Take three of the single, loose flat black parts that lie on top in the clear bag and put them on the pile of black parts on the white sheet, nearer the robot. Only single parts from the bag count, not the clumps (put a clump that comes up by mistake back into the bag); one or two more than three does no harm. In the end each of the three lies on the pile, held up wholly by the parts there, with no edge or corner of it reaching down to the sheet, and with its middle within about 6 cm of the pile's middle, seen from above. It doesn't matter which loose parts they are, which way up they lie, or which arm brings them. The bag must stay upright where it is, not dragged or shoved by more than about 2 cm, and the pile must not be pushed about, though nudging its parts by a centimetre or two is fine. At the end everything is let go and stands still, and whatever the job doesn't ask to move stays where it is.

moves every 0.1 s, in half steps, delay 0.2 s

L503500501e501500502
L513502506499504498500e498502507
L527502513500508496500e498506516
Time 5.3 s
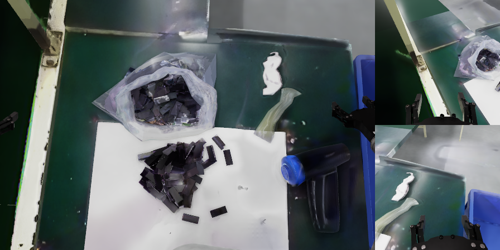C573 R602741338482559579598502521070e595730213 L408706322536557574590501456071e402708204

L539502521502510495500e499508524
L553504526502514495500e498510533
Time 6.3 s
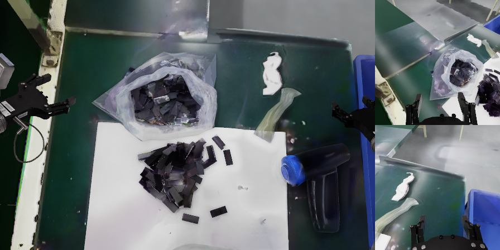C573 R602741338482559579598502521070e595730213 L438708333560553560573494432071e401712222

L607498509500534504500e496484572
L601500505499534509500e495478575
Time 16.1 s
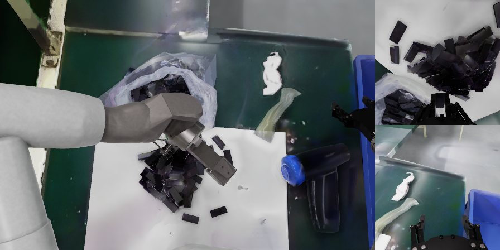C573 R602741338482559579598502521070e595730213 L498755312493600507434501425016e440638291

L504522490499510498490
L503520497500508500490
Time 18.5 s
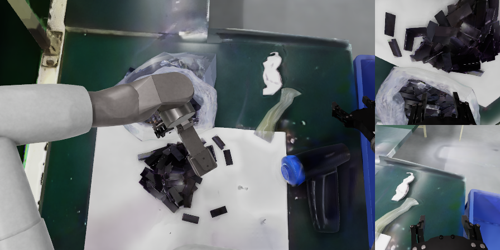C573 R602741338482559579598502521070e595730213 L495750326495600509413500450050e434640291

L475504572503522501500e497528508
L483514550501516502500e497534510
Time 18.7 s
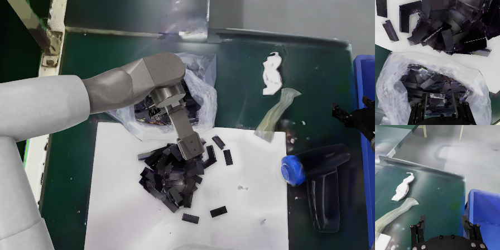C573 R602741338482559579598502521070e595730213 L492750334496599510410500457050e434641291

L490520534499506498500
L496522517499506498500
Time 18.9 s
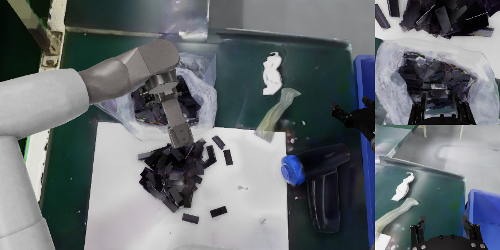C573 R602741338482559579598502521070e595730213 L489750343496599512406500466050e434644292

L498522507500506500500
L497514499
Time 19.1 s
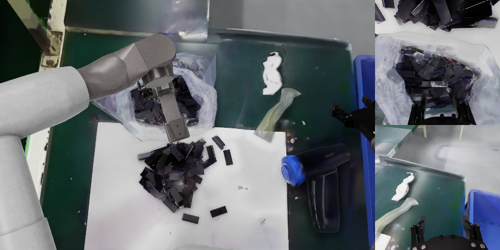C573 R602741338482559579598502521070e595730213 L488752346496599512405500468050e434647293

L497506499
hold
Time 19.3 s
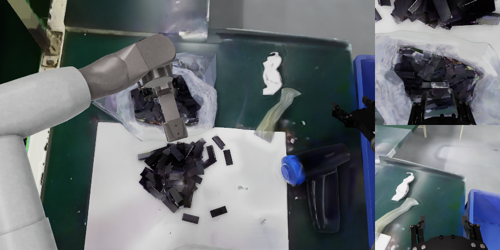C573 R602741338482559579598502521070e595730213 L488754346497599512405500470050e434648293

hold
hold
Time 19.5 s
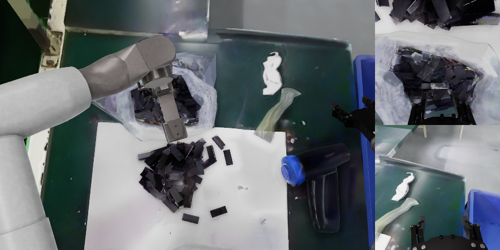C573 R602741338482559579598502521070e595730213 L488754346496599512405500470050e435648293

hold
L500508500
L500512500
L500514500
L498512501
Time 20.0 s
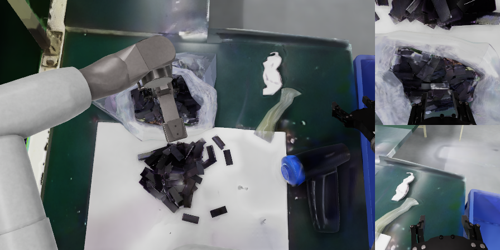C573 R602741338482559579598502521070e595730213 L488755346497599512405500470050e435648293

L498510501e492518501
L500508500e492518501
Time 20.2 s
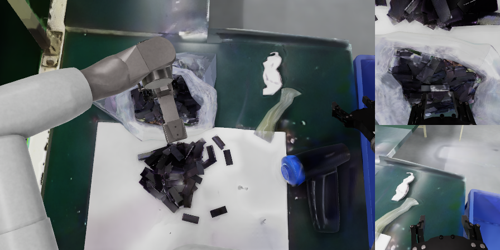C573 R602741338482559579598502521070e595730213 L488756346497599512404500470050e435649294

L502508499
L501508502
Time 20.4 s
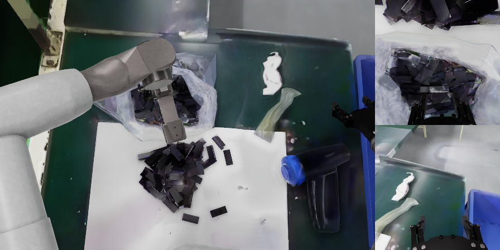C573 R602741338482559579598502521070e595730213 L488757346496599512404500471050e434651294

L499508503
L501508502
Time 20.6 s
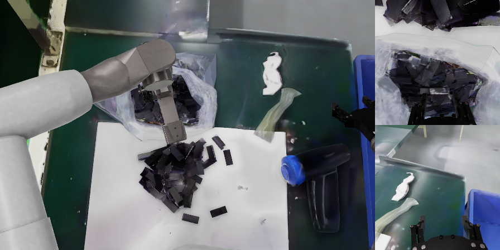C573 R602741338482559579598502521070e595730213 L488758346496599511404500471050e434652294

L500506500
L500508500
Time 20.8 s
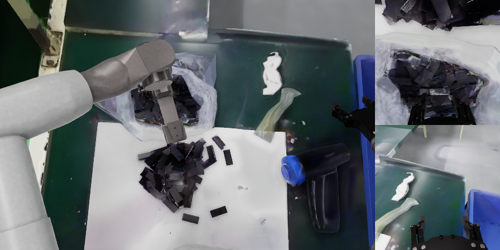C573 R602741338482559579598502521070e595730213 L488759346497599511404500470050e434652294

L499510503
L499508503
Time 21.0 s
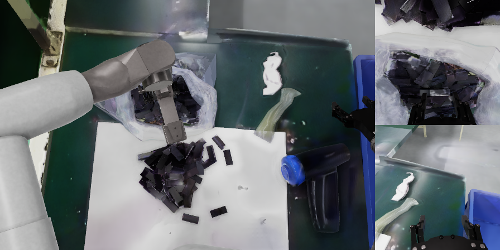C573 R602741338482559579598502521070e595730213 L488760346497599511404500470050e434653294

L500508500
L500508500e496514500
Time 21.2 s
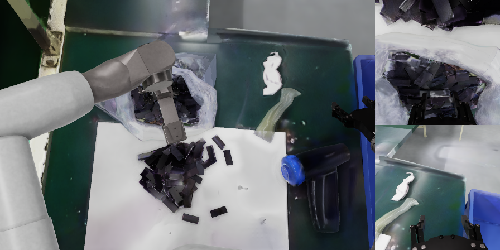C573 R602741338482559579598502521070e595730213 L488761347497599512405500470050e435653294

L500506500e496512500
hold
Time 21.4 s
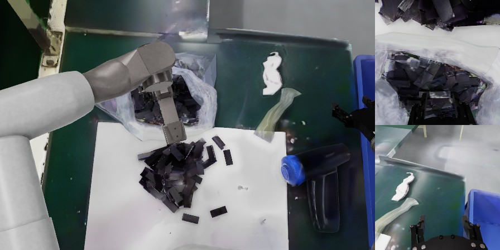C573 R602741338482559579598502521070e595730213 L488761347496599512404500471050e435654294

L500500500500500500482
L500500500500500500482
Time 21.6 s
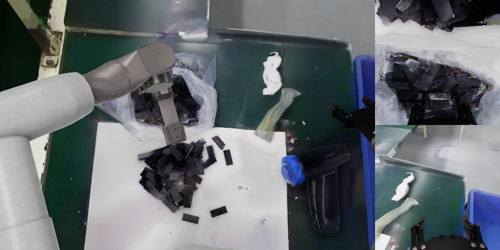C573 R602741338482559579598502521070e595730213 L488762347496599512404500471050e434655294

L500500500500500500488
L500500500500500500493
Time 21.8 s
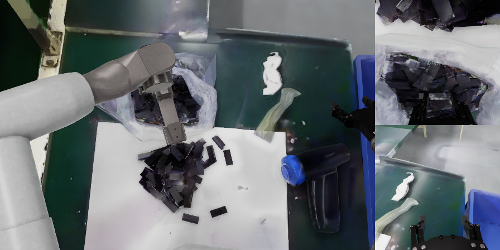C573 R602741338482559579598502521070e595730213 L488762347496599512404500471042e434655294

L500500500500500500493
L500500500500500500493
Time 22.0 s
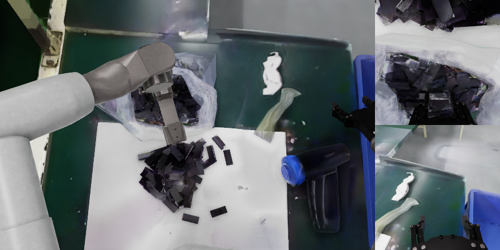C573 R602741338482559579598502521070e595730213 L488762347496599512404500471039e434655294

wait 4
L500488500
L501476497
L504474499
L504472499
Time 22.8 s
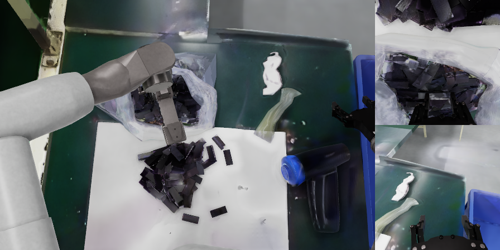C573 R602741338482559579598502521070e595730213 L487762347496599511404500470039e434655294

L503470497
L503466497
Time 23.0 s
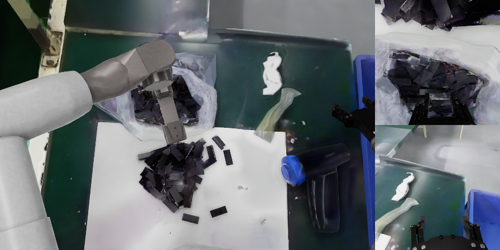C573 R602741338482559579598502521070e595730213 L488759346496599511404500470039e433653294

L503466497
L503466497
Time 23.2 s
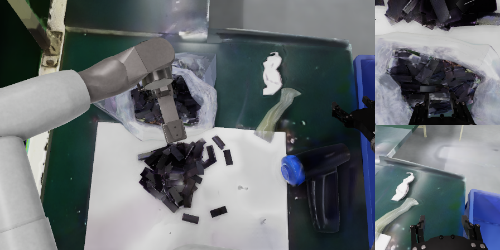C573 R602741338482559579598502521070e595730213 L488756346496599511405500470039e433652293

L504478499
L504490499
